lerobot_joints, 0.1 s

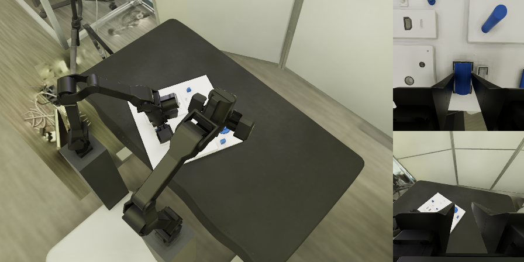R joints 1 72 96 -58 -11 -4, 332 -206 389, 81 21 -55, 22 -97 -5, 34. L joints -35 99 61 -39 -2 -12, 282 59 36, 19 -9 -98, -39 -92 0, 29. Camera -127 -505 1178, 37 35 -86, 68 -73 0
{"right_j1.pos": 1.3, "right_j2.pos": 72.0, "right_j3.pos": 95.9, "right_j4.pos": -58.0, "right_j5.pos": -11.2, "right_j6.pos": -4.0, "right_grip.pos": 39, "left_j1.pos": -35.3, "left_j2.pos": 99.2, "left_j3.pos": 60.8, "left_j4.pos": -39.5, "left_j5.pos": -2.2, "left_j6.pos": -12.0, "left_grip.pos": 34}

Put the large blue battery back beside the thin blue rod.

{"right_j1.pos": 1.3, "right_j2.pos": 72.0, "right_j3.pos": 95.9, "right_j4.pos": -58.0, "right_j5.pos": -11.2, "right_j6.pos": -4.0, "right_grip.pos": 40, "left_j1.pos": -35.3, "left_j2.pos": 99.1, "left_j3.pos": 60.6, "left_j4.pos": -39.2, "left_j5.pos": -2.3, "left_j6.pos": -12.0, "left_grip.pos": 0}
